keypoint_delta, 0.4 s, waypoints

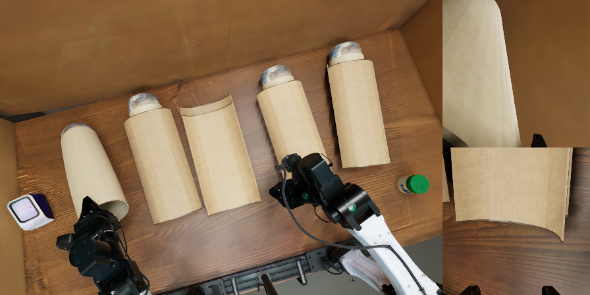R 159 799 3, -52 86 3, 84 50 23, 30. L -346 734 -28, -55 42 72, -28 -91 32, 7. Camera 1034, 0 99 16, 100 0 0

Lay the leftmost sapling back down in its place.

R498511496496498499504503501 L490558473514476517505465524
